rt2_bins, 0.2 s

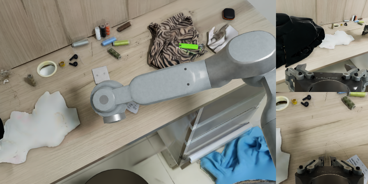R 591 -51 13, 44 -11 -89, -23 -97 0, 15. L 296 440 204, 74 -33 -59, -40 -92 2, 101. Camera 85 102 977, 44 -24 -87, -48 -88 0

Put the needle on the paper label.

0 128 129 126 128 128 128 220 128 128 128 128 128 128 0
